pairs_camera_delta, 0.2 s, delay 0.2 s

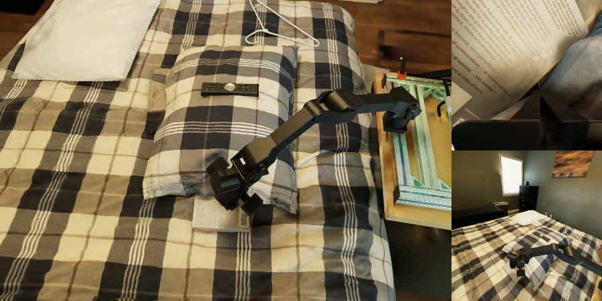R 3 129 1157, -34 38 86, -68 -73 5, 0. Camera 1084, 0 -60 -80

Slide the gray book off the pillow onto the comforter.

position x=+3 y=+2 z=+2 rotation rx=-1.8 ry=+0.6 rz=+3.1
